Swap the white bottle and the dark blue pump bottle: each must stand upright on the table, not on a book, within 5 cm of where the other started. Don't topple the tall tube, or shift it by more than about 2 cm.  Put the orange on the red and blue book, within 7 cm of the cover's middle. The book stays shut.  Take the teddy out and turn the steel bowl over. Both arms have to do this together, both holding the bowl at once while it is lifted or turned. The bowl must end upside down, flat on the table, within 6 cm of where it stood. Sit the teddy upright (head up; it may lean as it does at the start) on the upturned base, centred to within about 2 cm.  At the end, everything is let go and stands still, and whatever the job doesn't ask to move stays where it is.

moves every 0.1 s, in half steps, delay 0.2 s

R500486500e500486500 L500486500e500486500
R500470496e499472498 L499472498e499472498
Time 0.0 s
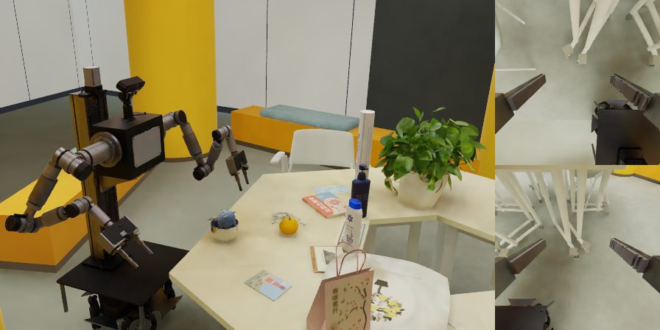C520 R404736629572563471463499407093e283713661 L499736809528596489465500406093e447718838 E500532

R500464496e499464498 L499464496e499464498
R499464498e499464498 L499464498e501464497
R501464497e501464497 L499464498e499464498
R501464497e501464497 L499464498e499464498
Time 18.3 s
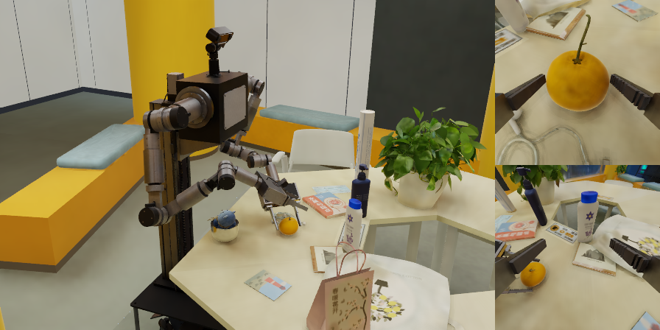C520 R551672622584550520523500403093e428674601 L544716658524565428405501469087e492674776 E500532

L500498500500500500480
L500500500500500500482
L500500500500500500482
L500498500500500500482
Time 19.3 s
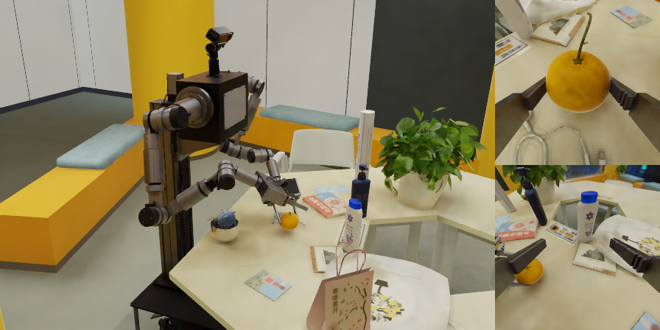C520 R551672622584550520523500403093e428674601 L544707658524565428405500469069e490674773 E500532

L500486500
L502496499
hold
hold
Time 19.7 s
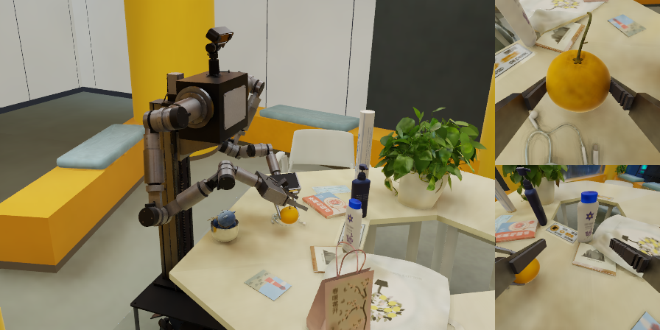C520 R551672622584550520523500403093e428674601 L544704658524565428405500468069e490673771 E500532

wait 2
L515498520
L531498539
L551500563
L566500583
L573498589
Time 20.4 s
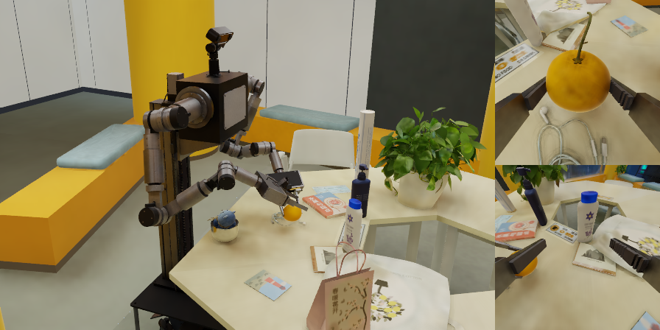C520 R551672622584550520523500403093e428674601 L550703665524564427405499469069e494675777 E500532

L574500593
L574500593
L574500593
L572500594
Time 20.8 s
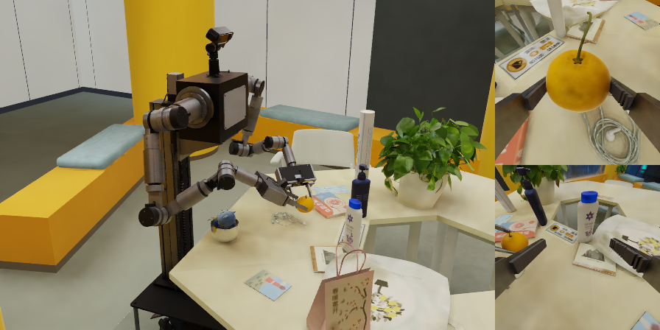C520 R551672622584550520523500403093e428674601 L567703685524565427405500468069e505676792 E500532

L575498595
L575498595
L576498592
L565508580
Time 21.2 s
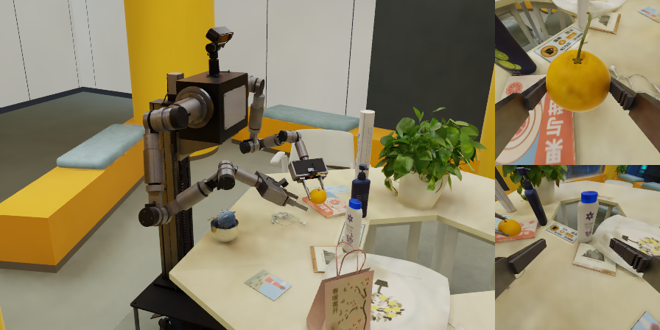C520 R551672622584550520523500403093e428674601 L583702705524565427405500468069e517674809 E500532

L553520567
L528532536
L506542509
L500534500
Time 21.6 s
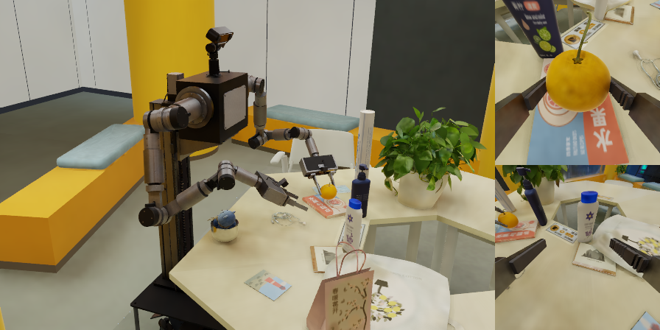C520 R551672622584550520523500403093e428673601 L595706720525565428405501468069e524669821 E500532

L500524500
L500510500
hold
hold
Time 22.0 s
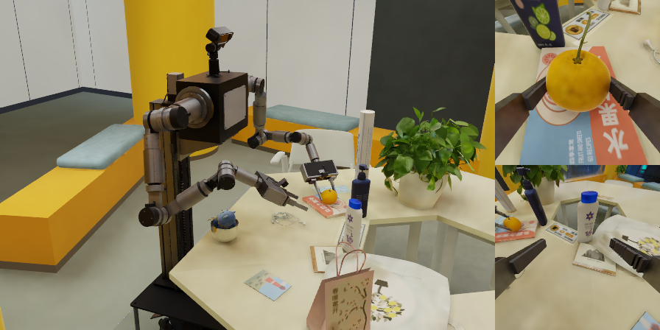C520 R551672622584550520523500403093e428673601 L595712719525565428405501468069e523669822 E500532

hold
L500500500500500500524
L500500500500500500524
L500500500500500500516
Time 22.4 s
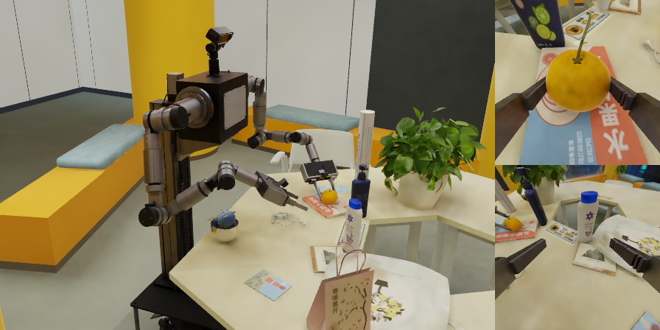C520 R551672622584550520523500403093e428673601 L595712719525565428405501468076e523669822 E500532

hold
hold
hold
hold
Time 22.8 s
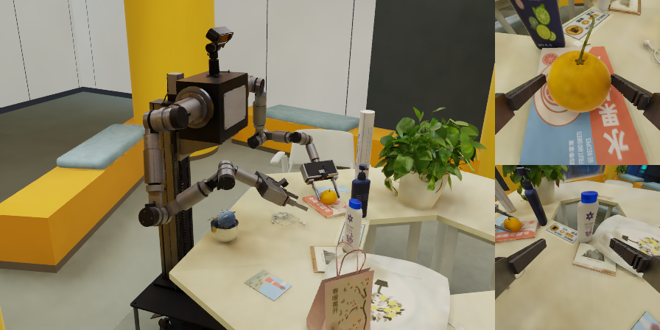C520 R551672622584550520523500403093e429673600 L595712719525565428405501468092e523669822 E500532

R518504497499498498500 L497476508
R539508495501494497500 L494452513
R557514492502490495500 L498418516
R570514491501490493500 L500396522497500499500
R574514491502490495500 L536410494487498494500
R574516491502488495500 L573428466477498492500
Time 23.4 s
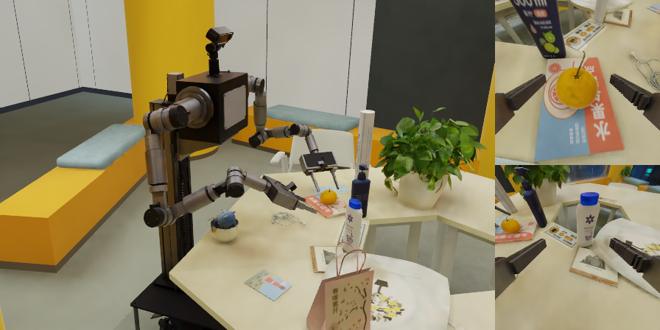C520 R563676620584548525529500404093e436673598 L594695722525563426405500468092e526667824 E500532

R572512492502488495500 L586442452475496491500
R572512491502490495500 L589454447475496491500
R555508493500492496500 L564470461481496495500
R537506496501494497500 L542478475488498496500e515502472
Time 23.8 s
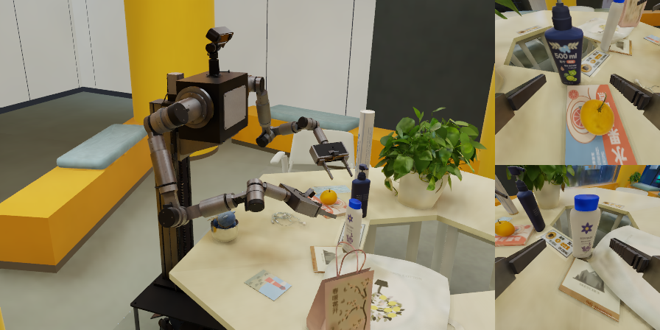C520 R579679619583544534537500407093e447671595 L611683714530548418406501466092e534665821 E500532

R518504497 L520486485494500496500
R504498500 L506494498
hold
hold
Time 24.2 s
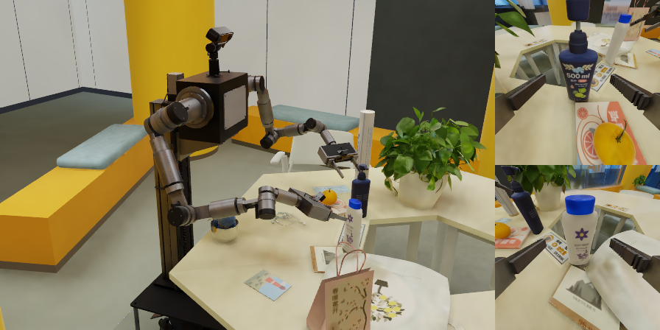C520 R584681618583543536540500408093e453670596 L617681710532543415406501465092e537666816 E500532

hold
R518508508500506500500 L505508481500498500500
R536516514500512500500 L511516463500496500500
R551520520500514500500 L516522448498494501500
R561524523500516500500 L522526442498494501500
R554522521499508498500 L520522447
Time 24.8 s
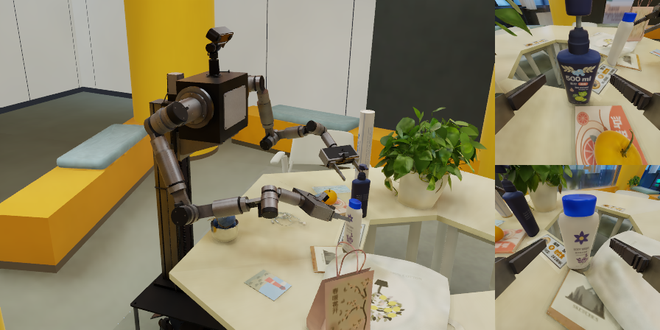C520 R589683620585543531535499406093e455671599 L618683705534543416407501463092e537667812 E500532

R545520516 L518518454
R535518512 L515516464
R527514508 L512510471
R515506505500500500462 L507504484500500500464
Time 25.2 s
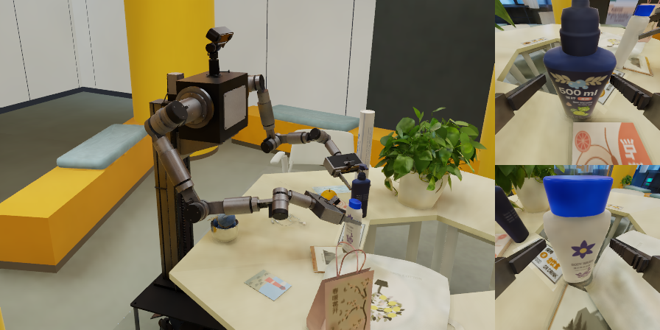C520 R601688624587542526529499404093e463670605 L623689694535542417408500461092e539668801 E500532

R505500502500500500462 L500498496500500500464
R500498500500500500473 L500498500500500500474
R500498500500500500483 L500500500500500500477
R500500500500500500483 L500500500502500499478
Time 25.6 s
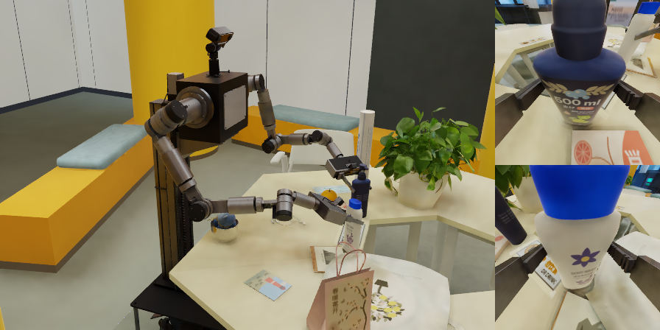C520 R603689625587542526529499404073e465669606 L623690692535542417408499461079e540668799 E500532

R500500500500500500484 L500500500502500499478
R500474500 L500474500
R500448500 L500448500
R500446500 L502446499
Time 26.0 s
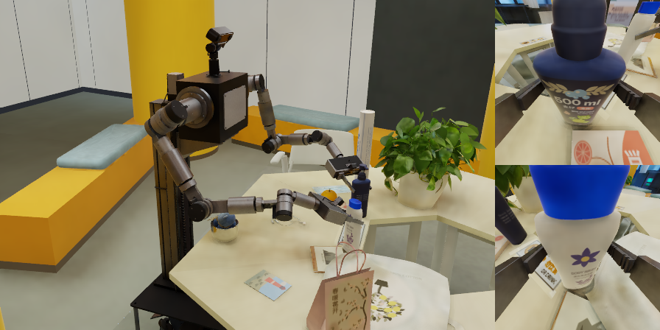C520 R602689625586544526530499405072e466669606 L623689692535544417408500461079e541668798 E500532

R502450499 L502450499
R502472499 L503472501
R502492499 L503492501
hold
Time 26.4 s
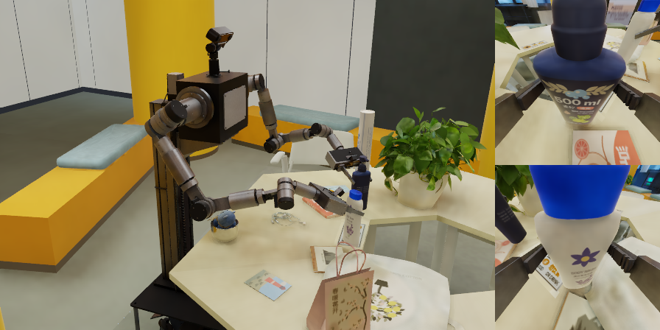C520 R603679625586543526530499405072e467668605 L623679692535543417408500461079e542667798 E500532

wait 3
R477498486500504500490 L489498478
R456496472500506500490 L478498457
R431500457500508500490 L466498432498498501490
R412500442501512502490 L457498414
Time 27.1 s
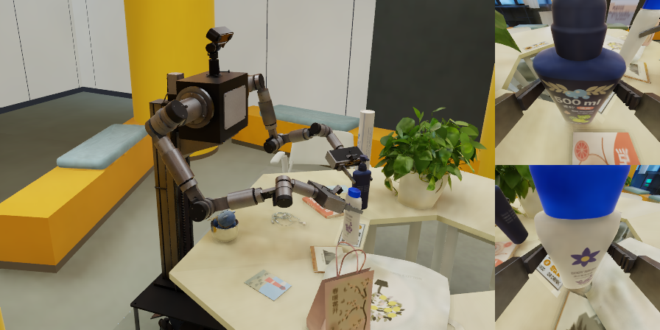C520 R598678623587543525528499404072e463669604 L622679688536544417408501460079e540668793 E500532

R406504438501514502490 L456498406500498500490
R407504440500512500490 L460498404
R407502440498512501490 L464498400499496498490
R410502441499514503490 L468498399
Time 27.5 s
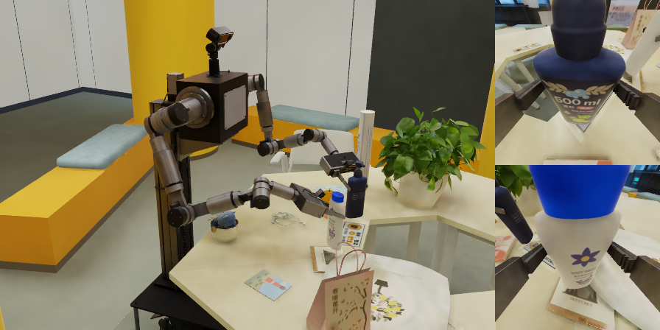C520 R579678611589543517519500402072e446673601 L613680669537544418409500459079e534669777 E500532

R433504456501510502490 L474498392
R454504471 L480498385500498500490
R477500486 L486496385
R494500496 L489496382498496501490
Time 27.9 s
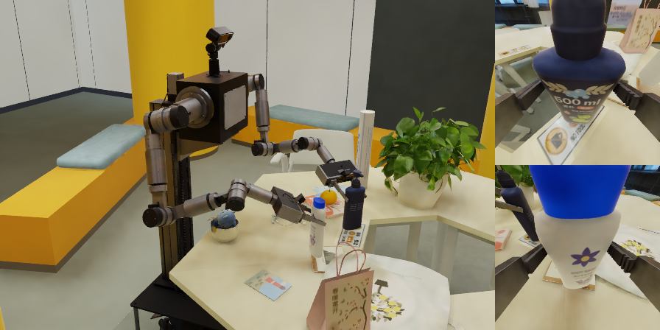C520 R565678601589544511512499401072e432673599 L607681648539544419410500457079e529665760 E500532

L493506402
L493520423e516456455
L496528458e519478484
L501534491
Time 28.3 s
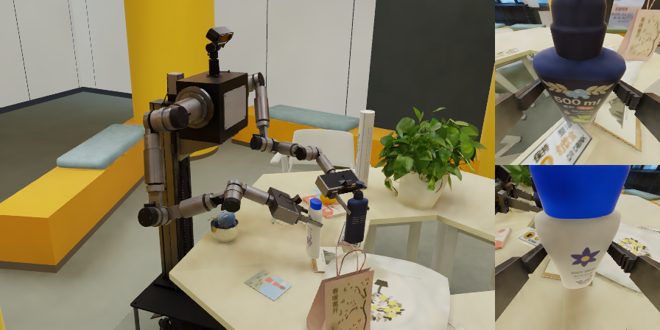C520 R563678600589544510511500401072e429673598 L604685624540544419411499455079e528655743 E500532

L502530499
L501520497
L500512500
Le507502506
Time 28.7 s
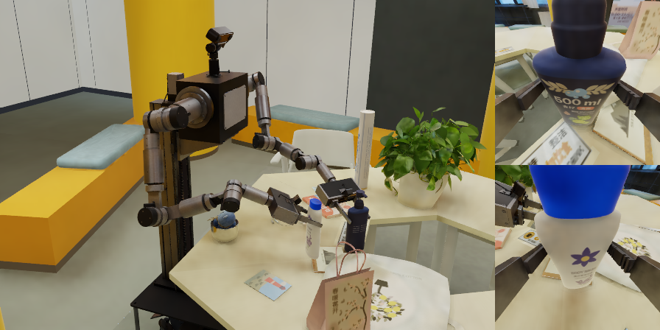C520 R563678599589544510511500401072e429673598 L604689621540542419410500456079e530653742 E500532

hold
hold
hold
hold
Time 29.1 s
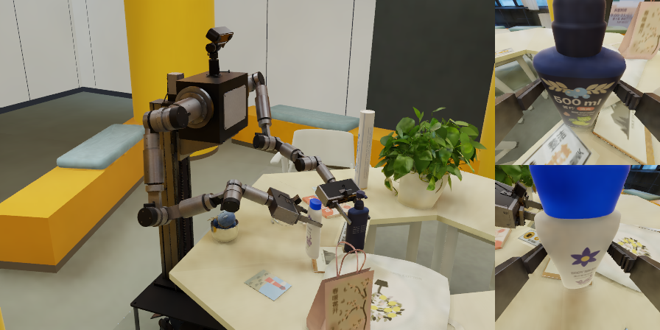C520 R563678599589544510511500401072e429673598 L604689621540542418410500456079e531653742 E500532

L500500500500500500514
L500500500500500500514
L498500501502500499510
hold
